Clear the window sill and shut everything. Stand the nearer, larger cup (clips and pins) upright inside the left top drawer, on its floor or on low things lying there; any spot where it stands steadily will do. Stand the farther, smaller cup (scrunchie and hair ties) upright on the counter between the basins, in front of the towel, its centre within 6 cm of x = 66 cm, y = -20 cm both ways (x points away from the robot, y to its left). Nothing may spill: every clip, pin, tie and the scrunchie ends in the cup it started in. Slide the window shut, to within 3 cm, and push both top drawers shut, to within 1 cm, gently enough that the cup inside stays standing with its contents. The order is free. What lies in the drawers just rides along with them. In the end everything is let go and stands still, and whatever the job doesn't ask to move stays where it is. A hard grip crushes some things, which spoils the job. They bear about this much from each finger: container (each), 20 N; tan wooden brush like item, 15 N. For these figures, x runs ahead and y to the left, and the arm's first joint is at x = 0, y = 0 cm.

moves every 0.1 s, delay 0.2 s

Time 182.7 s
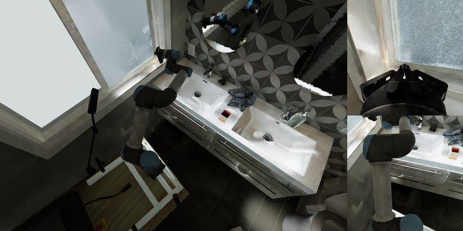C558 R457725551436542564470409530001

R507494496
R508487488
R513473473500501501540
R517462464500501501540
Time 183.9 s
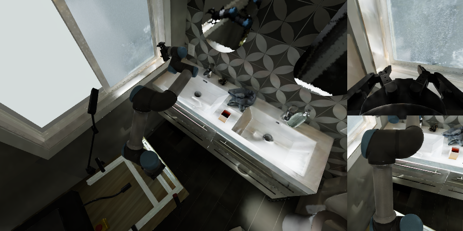C558 R467708534437542565471409531081

R500497499
hold
hold
hold
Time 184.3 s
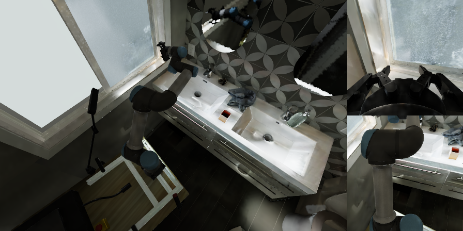C558 R467707533437542565471409531085

hold
hold
hold
hold
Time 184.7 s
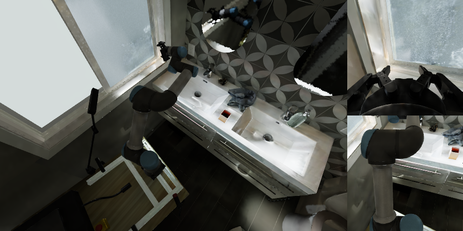C558 R467707533437542565471409531085

hold
hold
hold
hold
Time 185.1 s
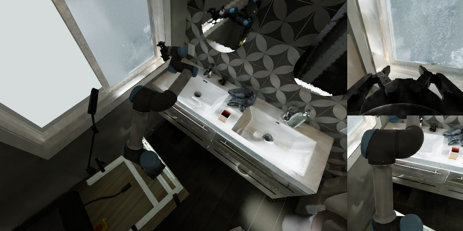C558 R467707533437542565471409531085

hold
hold
hold
hold
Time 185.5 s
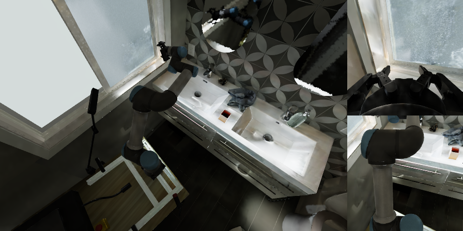C558 R467707533437542565471409531085

done
